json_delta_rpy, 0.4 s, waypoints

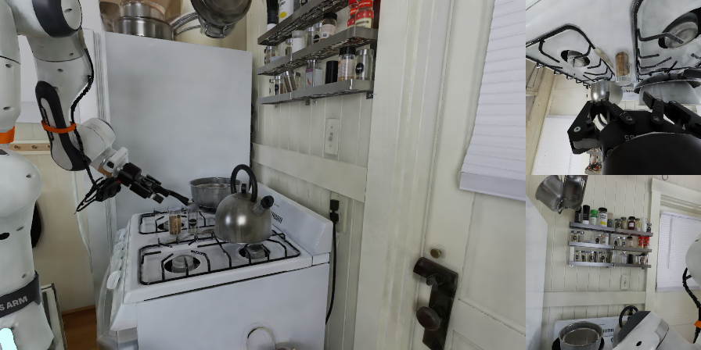R 413 275 132, 67 -48 -57, 58 81 0, 76. Camera 67 -654 390, 63 75 -18, 77 -64 2

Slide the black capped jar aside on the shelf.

{"arm": {"position": {"x": 61.2, "y": -79.6, "z": 139.7}, "rotation": {"roll": 0.2, "pitch": 0.9, "yaw": 1.3}, "grip": 0.88}}
